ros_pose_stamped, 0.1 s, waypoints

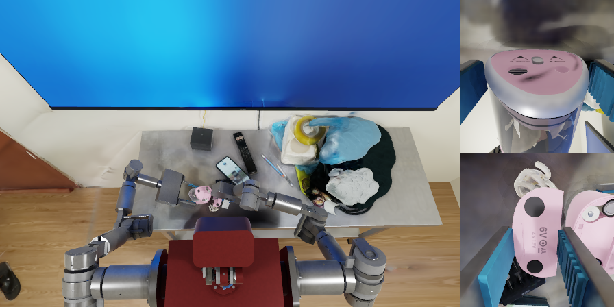R 348 20 74, 12 41 -90, 18 89 43, 32. L 380 136 34, -13 -85 -51, 99 -16 3, 72. Camera -36 -6 1311, 44 -2 -90, -2 -100 1
right_pose: {position: {x: 0.3482, y: 0.0205, z: 0.0739}, orientation: {x: 0.100, y: 0.971, z: 0.216, w: 0.037}}
right_gripper: {position: 0.0323}
left_pose: {position: {x: 0.3804, y: 0.1355, z: 0.0344}, orientation: {x: 0.666, y: 0.557, z: -0.371, w: 0.330}}
left_gripper: {position: 0.0721}

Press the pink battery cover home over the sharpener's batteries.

right_pose: {position: {x: 0.3576, y: 0.0423, z: 0.0858}, orientation: {x: 0.124, y: 0.957, z: 0.260, w: 0.043}}
right_gripper: {position: 0.0264}
left_pose: {position: {x: 0.3784, y: 0.1362, z: 0.0326}, orientation: {x: 0.666, y: 0.560, z: -0.370, w: 0.326}}
left_gripper: {position: 0.0311}
